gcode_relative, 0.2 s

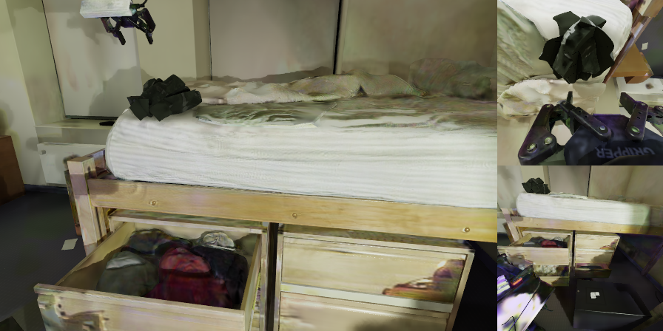R 672 359 224, 57 29 -77, -47 88 -2, 87. Camera 70 -501 135, 78 55 -31, 58 -82 0

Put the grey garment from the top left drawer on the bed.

G91 G1 X-30.6 Y-6.4 Z-18.6 A-0.9 B1.9 C0.7 S87.5
